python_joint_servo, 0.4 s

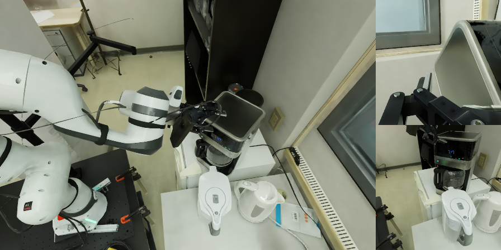R joints -10 -17 10 -140 -126 164 46, 585 -1 388, 88 -26 -39, -38 9 -92, 88. Camera 325 -369 943, 21 57 -80, 94 -35 0
arm.servo_j([-0.182, -0.299, 0.171, -2.446, -2.200, 2.861, 0.809])
arm.gripper.move(0.088)

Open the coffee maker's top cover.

arm.servo_j([-0.214, -0.323, 0.193, -2.332, -1.989, 2.950, 0.583])
